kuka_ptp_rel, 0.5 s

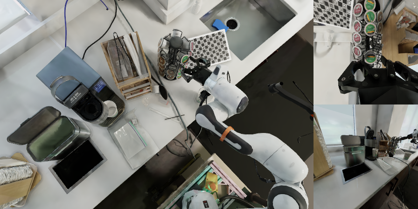R joints 62 -54 -97 -123 -35 179 -26, 587 -417 291, 91 -6 -42, 6 100 1, 63. Camera 395 -52 1188, 14 -13 -98, -66 -75 1

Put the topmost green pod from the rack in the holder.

PTP_REL {A1 0.02, A2 -0.02, A3 -0.03, A4 0.02, A5 -0.06, A6 0.01, A7 0.03}
GRIP(63.7)
